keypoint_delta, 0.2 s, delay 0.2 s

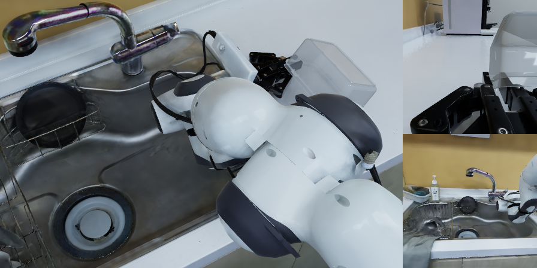R 210 815 788, 88 1 48, 48 0 -88, 16. Camera 1153, 0 81 59, 100 0 0

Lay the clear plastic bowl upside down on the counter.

R478506486470532549526532447
